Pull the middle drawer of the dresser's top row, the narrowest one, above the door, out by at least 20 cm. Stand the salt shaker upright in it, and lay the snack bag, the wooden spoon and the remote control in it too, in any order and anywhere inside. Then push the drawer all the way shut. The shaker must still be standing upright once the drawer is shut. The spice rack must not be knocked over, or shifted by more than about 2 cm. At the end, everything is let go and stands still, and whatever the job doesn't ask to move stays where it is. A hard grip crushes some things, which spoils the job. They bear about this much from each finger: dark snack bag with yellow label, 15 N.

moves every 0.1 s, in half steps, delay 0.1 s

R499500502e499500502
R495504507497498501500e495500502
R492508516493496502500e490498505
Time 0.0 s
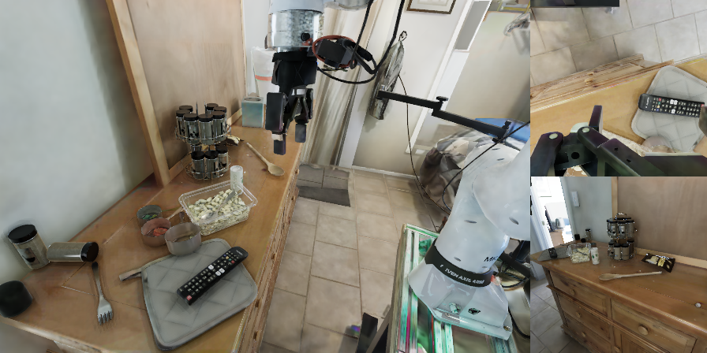C532 R515554361506598483450488415088e629482349

R485514529490494505500e483498511
R476520542484492509500e475498514
R469526555480490514500e470498518
R464532568477490517500e462498522
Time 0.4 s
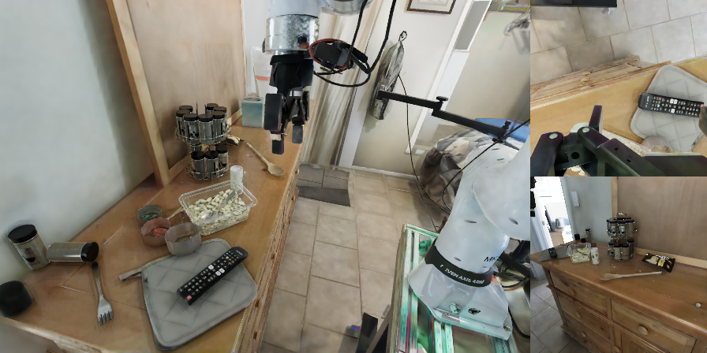C532 R513556365504597478453482414088e627482351

R462536580476488519500e458498527
R462540590474488522500e454500532
R462544601476488525500e452500537
R463548614476490529500e450502541
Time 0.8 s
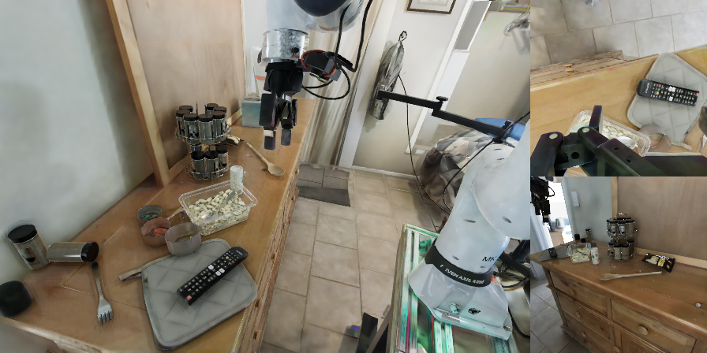C532 R509562378497594466460467414088e621482355

R467552627479490533500e451504546
R473556641483492539500e451506550
R481560653487494540500e452508555
R490564663491496541500e453512557
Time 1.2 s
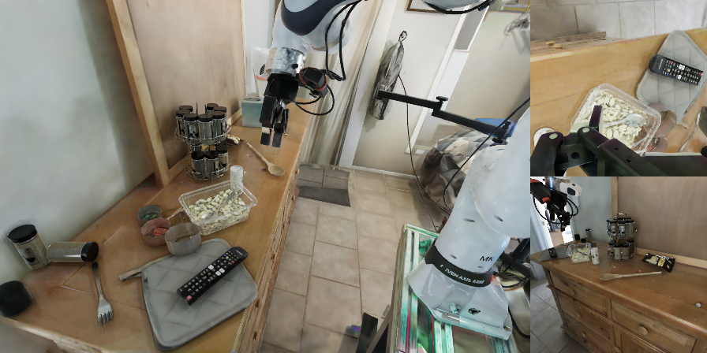C532 R506571398483588456470453417088e614483362

R504568672497500542500e456514560
R516572679504502542500e459516564
R530576687510504542500e463520565
R545580688515504540500e466522568
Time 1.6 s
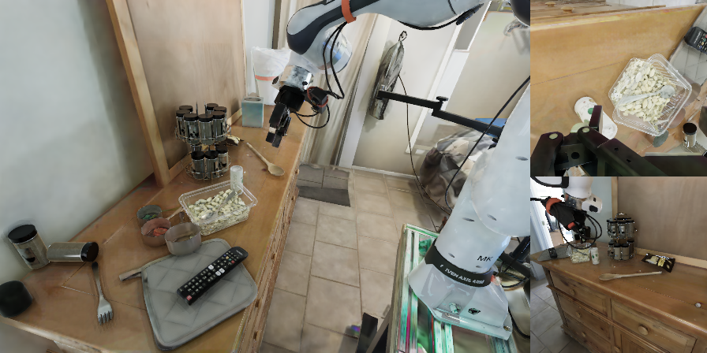C532 R509581421467583455478447418088e609484370

R562582688518506537500e470524570
R578584685524506533500e475526572
R592586682527508529500e478528569
R604584673531508525500e483530568
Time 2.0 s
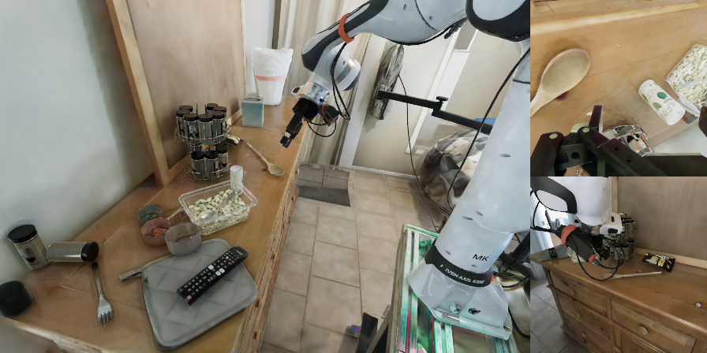C532 R521594449451579464484451415088e606487379

R614582664533508519500e485530567
R622580653533508515500e491530565
R626576641534508511500e492530561
R627572629534508506500e495530558
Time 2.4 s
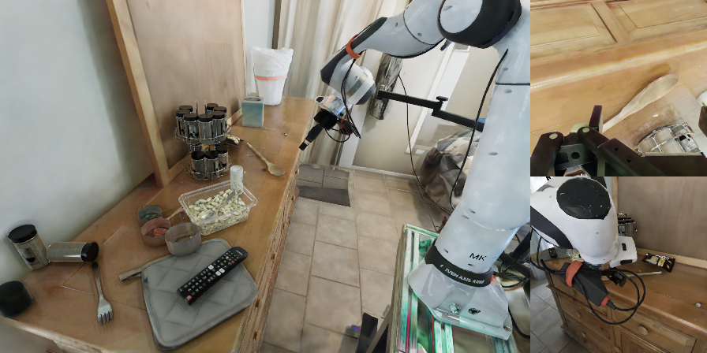C532 R543609474441578481482464408088e605492389

R626568614533508504500e497530552
R619560598530506500500e500528547
R611552586529504498500e501526543
R599544573525504496500e501522537
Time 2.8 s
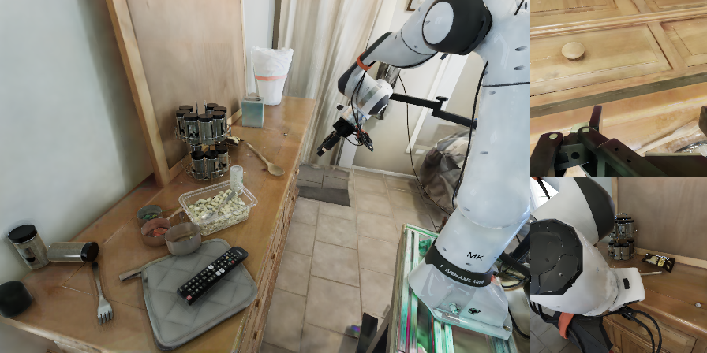C532 R564619488440580494478477405088e605495396

R581534563521502495500e501520530
R563526549518502496500e502516524
R539516538513500499500e500512517
R519506529511500500500e500508513
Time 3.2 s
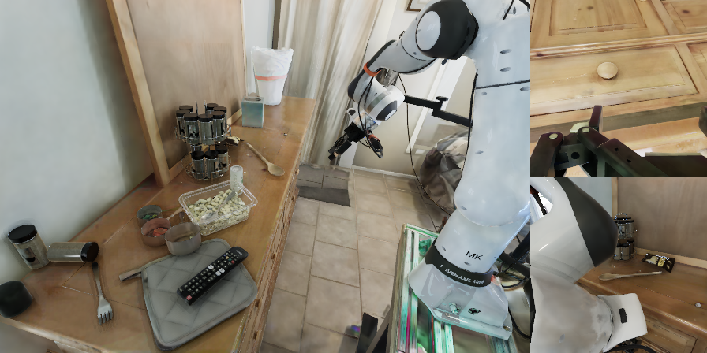C532 R574624493442581501476484404088e605497399

R508500524508500501500
R503498520506500500500
R501498520506500500500
R502498518
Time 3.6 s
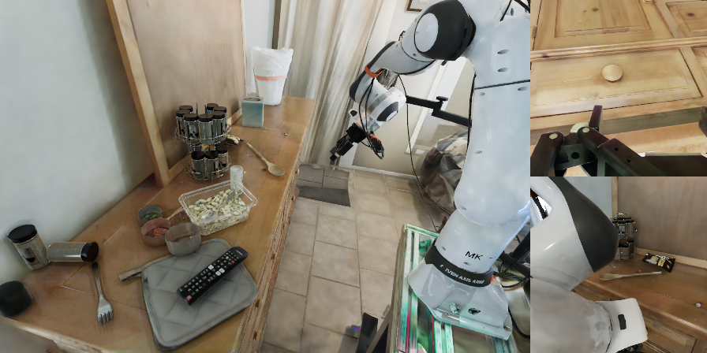C532 R576625494442581502476485404088e605498400

R502498518
R503500516
R502500511
R502500507
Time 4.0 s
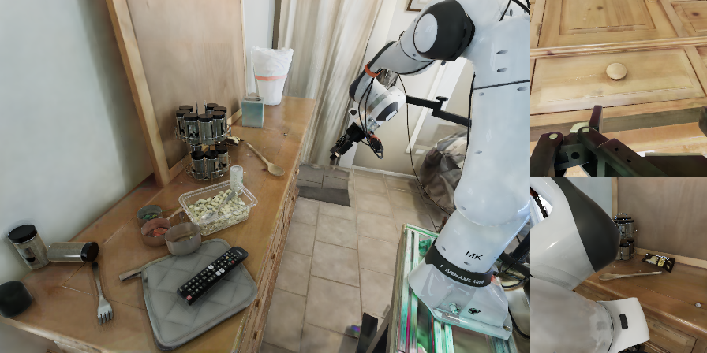C532 R576625496442581504476488404088e605498400

hold
hold
hold
hold
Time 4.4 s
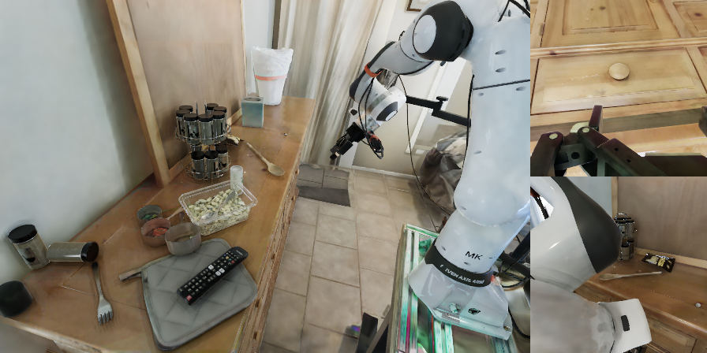C532 R576625497442581504476488404088e605499401

hold
R489514500499500502500
R481528506500502506500
R468552511500502511495
R460572517500502513495
R468566516499500508500
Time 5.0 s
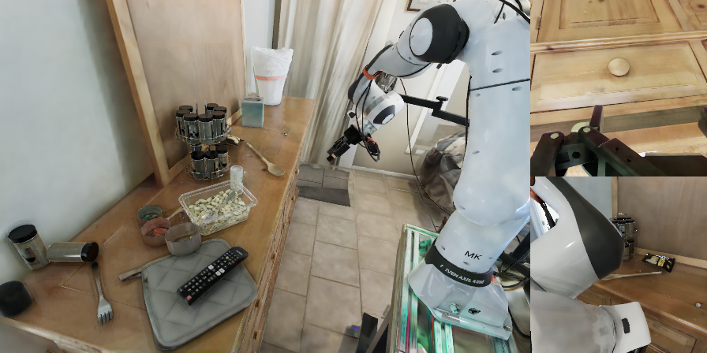C532 R572629498438578505476487404083e604501404

R465570519498500510495
R460570521500500513495
R460562521501500513500
R458568521501500515500
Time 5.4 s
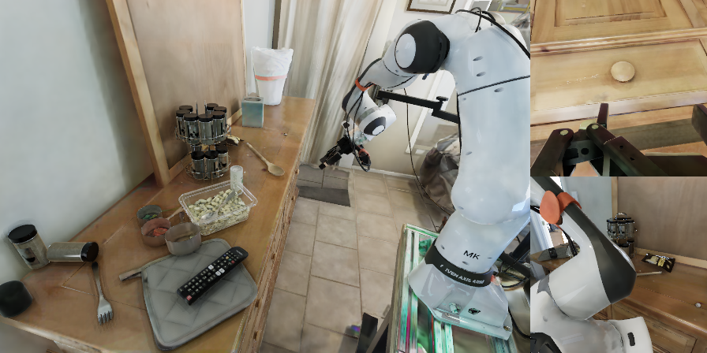C532 R567639500434575506475486404078e601508410

R454570521500500517500
R456562520499500515500
R452566520499500515492
R447568523501498515492
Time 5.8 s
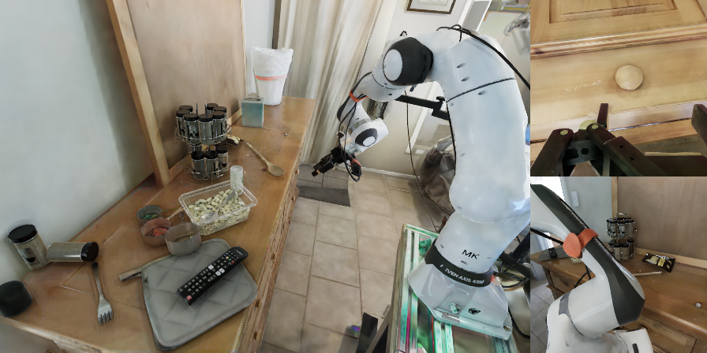C532 R561649502430571508474485405077e599516417

R450558520501498515494
R445560520500498513500
R441560521500498513500
R446550518500498511500
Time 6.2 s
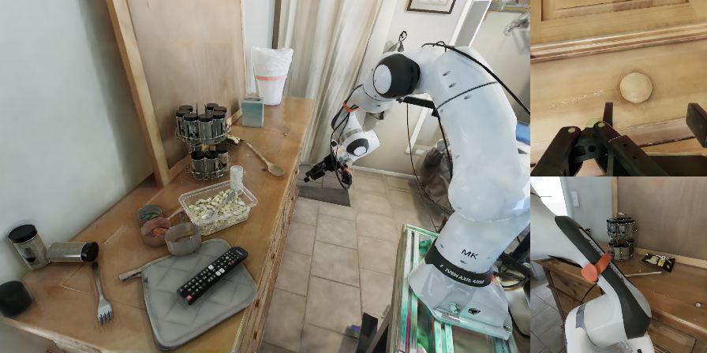C532 R553659504426567509474484405070e597525422

R445546516501498509500
R448542515500498506500
R452536514
R466526511
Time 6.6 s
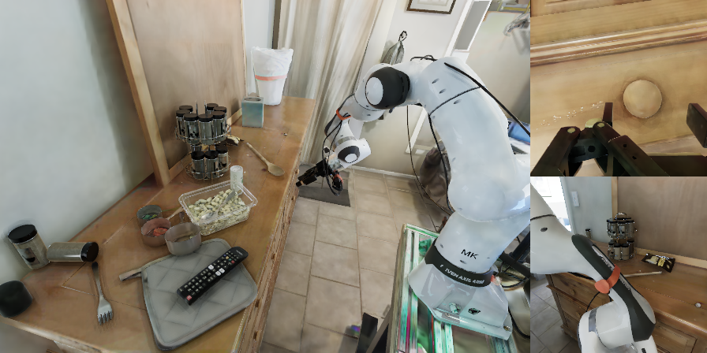C532 R545666506423564509474482405070e595533425

R471522510
R474520507
R476518506
R477518504
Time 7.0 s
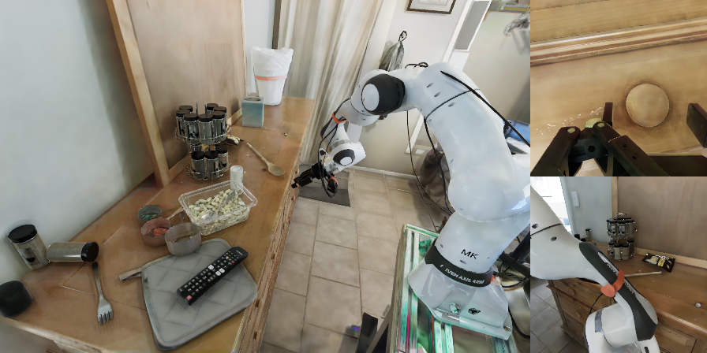C532 R540669507422562509475482405070e594537427

R479518505
R482516502
R482516502
R482516502
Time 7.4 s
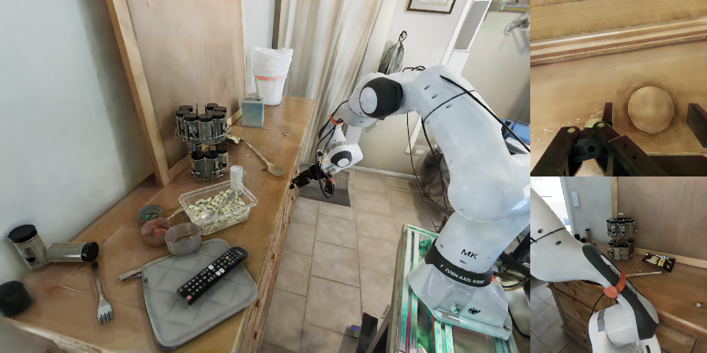C532 R539671508422562509476482405070e593539427

R483516500
R487512500
R490510498
R494508500
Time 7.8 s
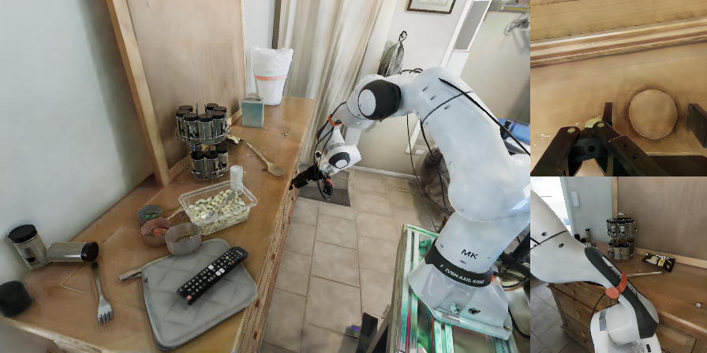C532 R537672508422562509476482405070e593540427

R494506500
R494506498
R494504498
R497504497
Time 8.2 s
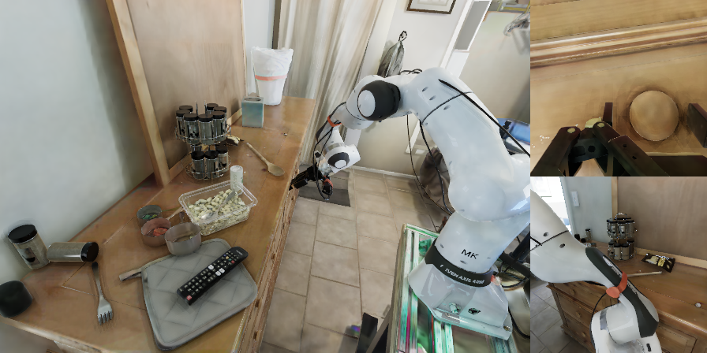C532 R536673508422562509475483405070e592541427

hold
R504502500
R506500502
R504500501
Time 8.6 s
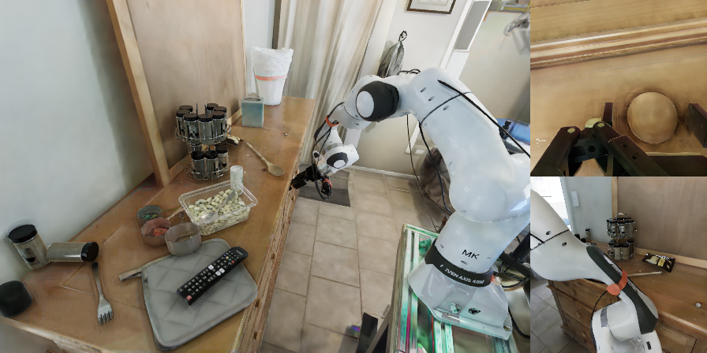C532 R536673508423563508475482405070e591541427

hold
hold
hold
R499498497499498502460
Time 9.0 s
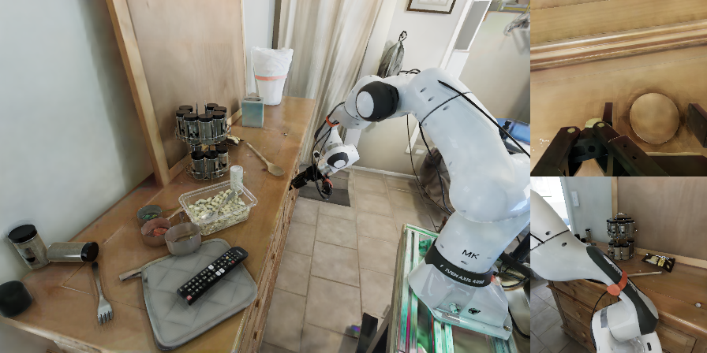C532 R536673508423564509475483405070e591541427

R499498497499498502460
R499498497499498502460
R499498497499498502460
R503498503502500501460
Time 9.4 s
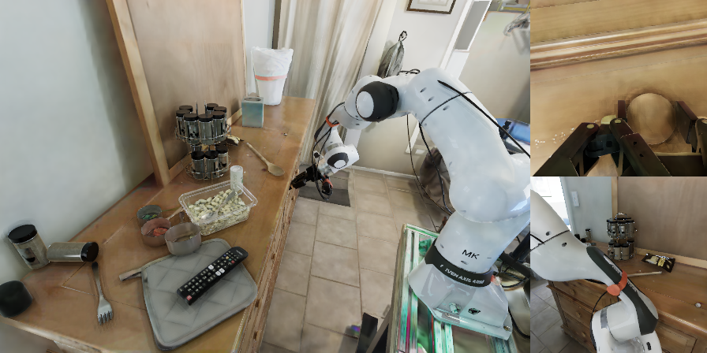C532 R536673507423563507476482405047e591541427

R502498505503502499460
R502498505503502499460
R502498505503502499460
R502498505
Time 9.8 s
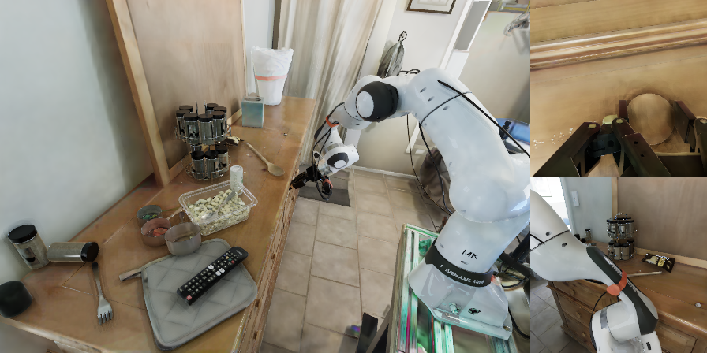C532 R536673507423563507476482405046e592541427

R502498505
R502498505
R502498505
R515498501
R526498499
R555498491
R583498484
R583498484
R602498478
R614498476
R614498476
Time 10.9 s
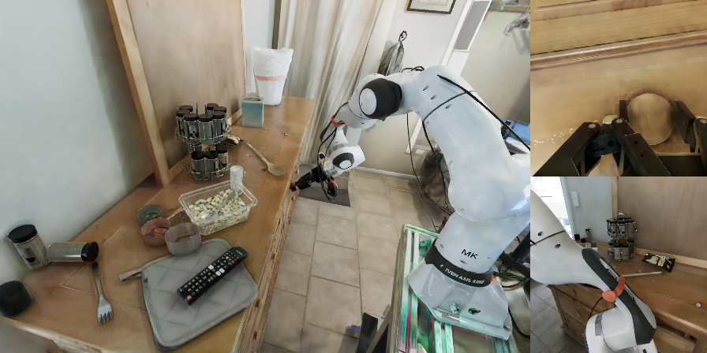C532 R544673505422563508476482405046e594538427

R621498475
R626498472
R623498474
R626498472
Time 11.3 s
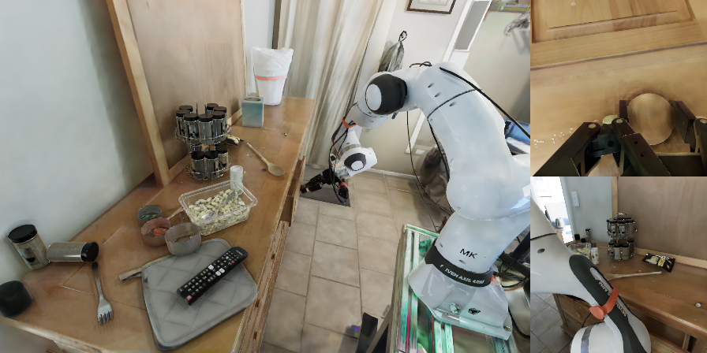C532 R555673502422562508476482405046e598536428

R628498473
R621498475
R623498474
R623498474
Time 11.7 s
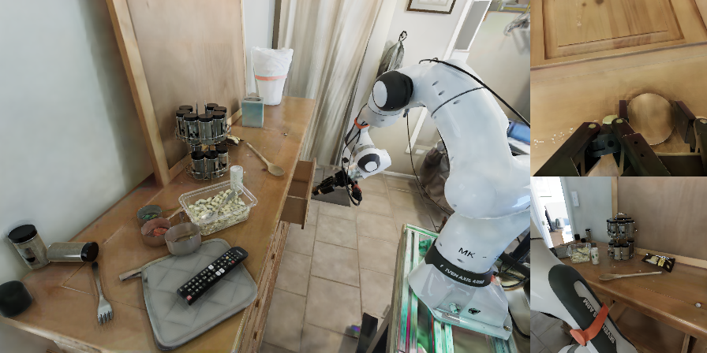C532 R570673498422562508476482405046e604534429

R619498474
R619498474
R614498476
R605498477
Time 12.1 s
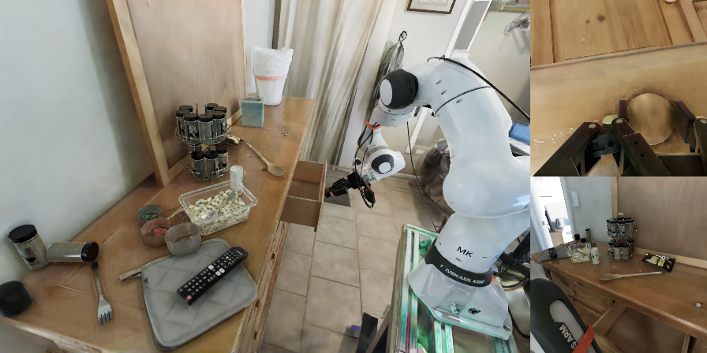C532 R583673495422562508476482405046e609532429

R580498485
R569498487
R562498489
R557498489
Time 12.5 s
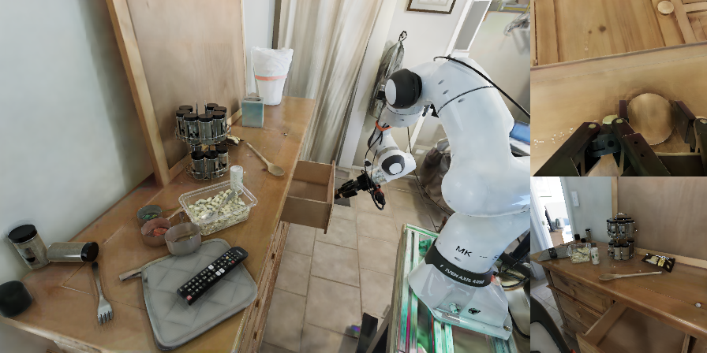C532 R591673493422562508476482405046e613532430

R557498489
R555498491
R552498492
R550498491
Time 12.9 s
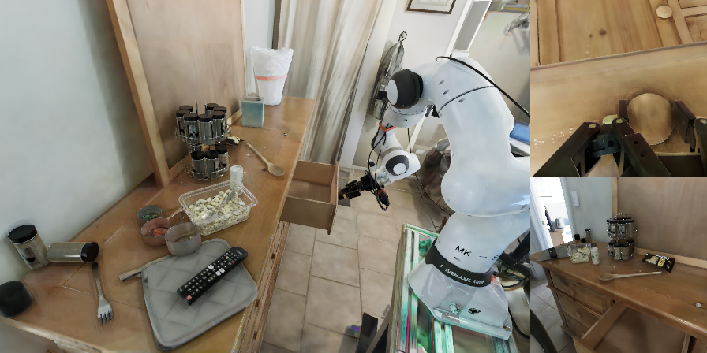C532 R595673492422562508476482405046e614532430

R548498492
R548498492
R545498493
R541498494
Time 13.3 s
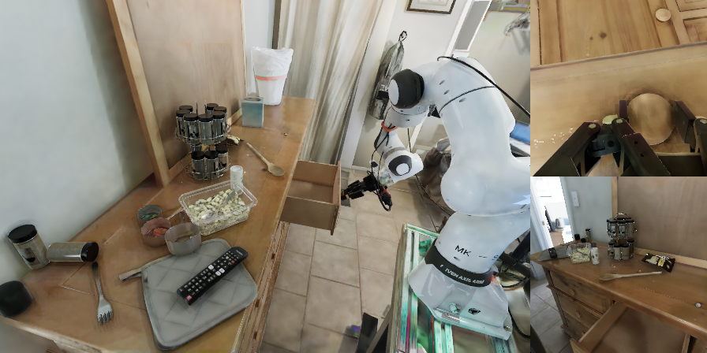C532 R598673491422563508476482405046e615532430

R536498496
R531498497
R529498496
R529498496
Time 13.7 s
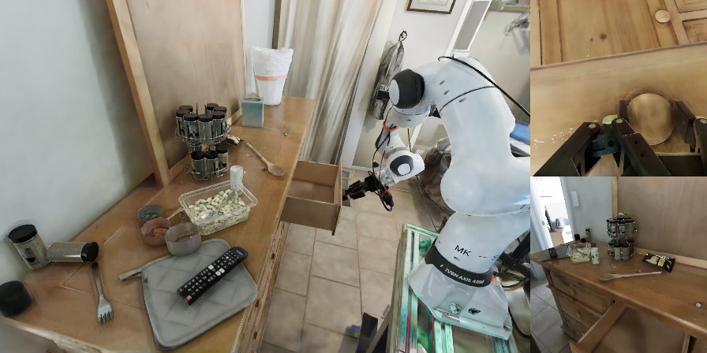C532 R598673491422563508476482405046e615532430

R529498496
R529498496
R529498496
R529498496501500498519
R529498496501500498519
R529498496501500498519
R521496495500498500513
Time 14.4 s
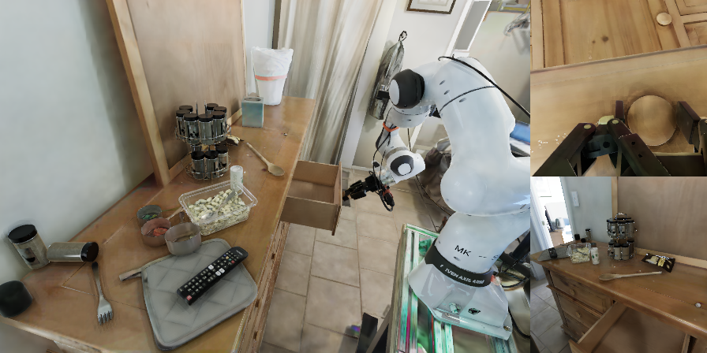C532 R601673492424564509474483405061e616532430

R504494491
R492494488499496504500
R485494490498496506500
R484494492498496506500
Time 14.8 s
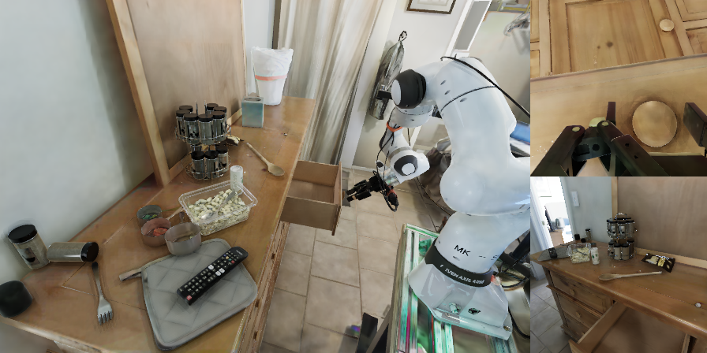C532 R604674492424564509474484405065e617532430

R487494495
R494496498
R498496499
hold
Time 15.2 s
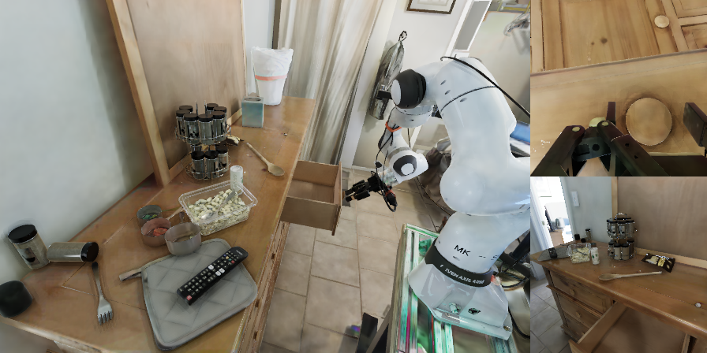C532 R602673491423563508476483404065e617532430

R503480497501502498500
R507462492500502494500
R503436482503500482500
R500416472504500472500
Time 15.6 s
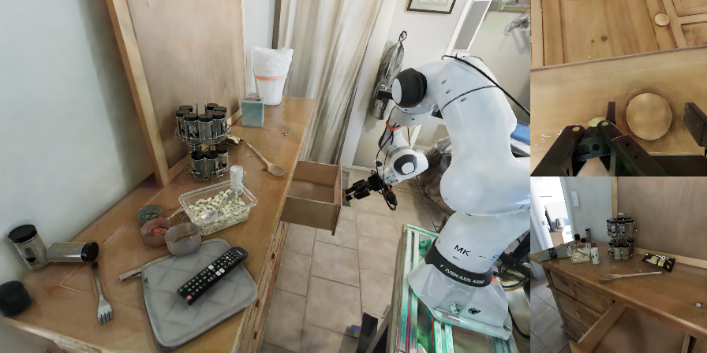C532 R602671491423563508477484404065e616529429

R489402462507500458500
R474394454508500450500
R461386445505502446500
R455382438503502446500
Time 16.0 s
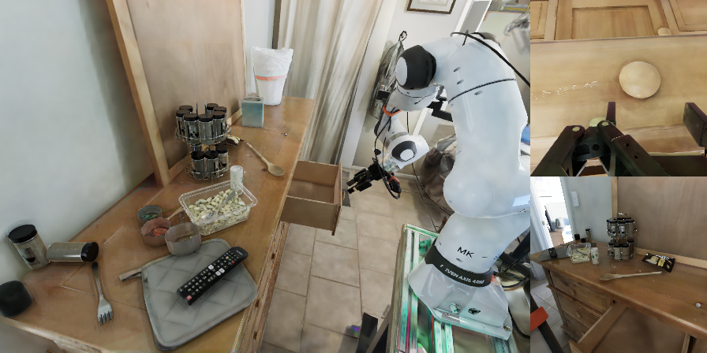C532 R600657489438578510477494403065e610513417

R452376435500502449500
R452370435497504450500
R449366436494506453500
R444362438493508455500
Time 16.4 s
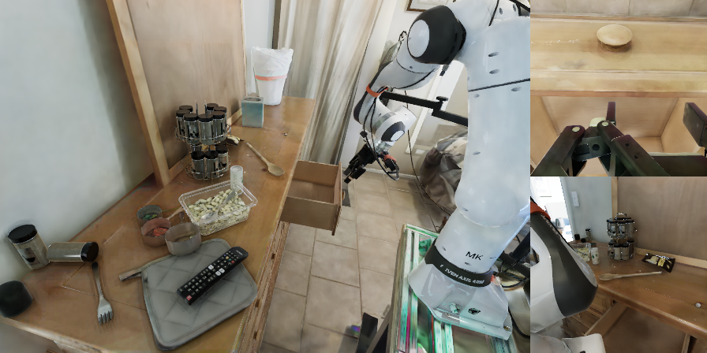C532 R593642484459591507479498402065e604499400

R431374444494516464500
R422388452495520468500
R415418464494526476500
R413444476494530483500
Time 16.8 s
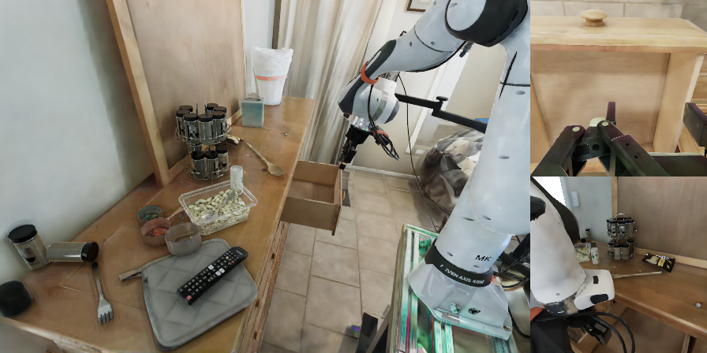C532 R582623478480598504475499403065e607489383

R428468481493530489500
R428480492493532489496
R422486503492534488500
R420488508491532490500
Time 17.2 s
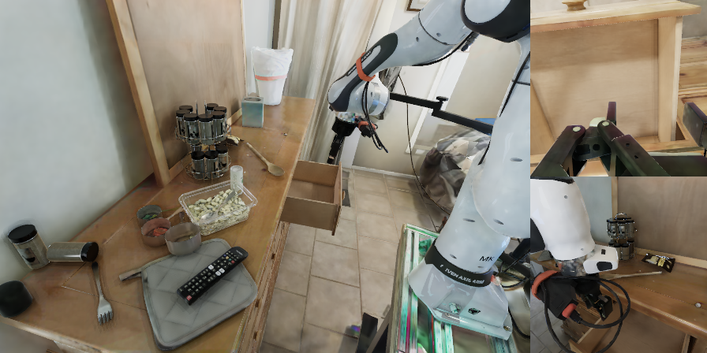C532 R570617475487599503462498407062e608487379

R413492514492532488500
R408496517492534488500
R413498516494532487500
R406500516492532486495
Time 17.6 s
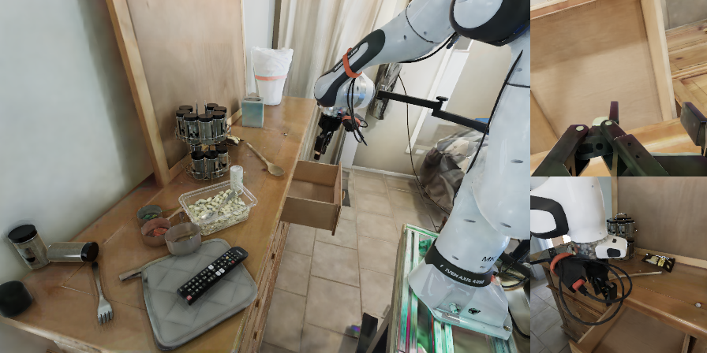C532 R556614475491600500447495415060e601489380

R404498515492532486495
R408498517494532487500
R404498517494532487500
R400498516492534486500
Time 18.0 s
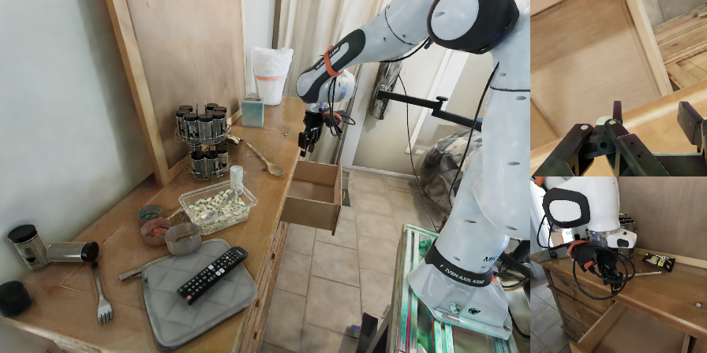C532 R544612476496600498435496424055e593492381

R403500515493532489500
R396500516493532489500
R390500514493534491500
R394500514493532491500
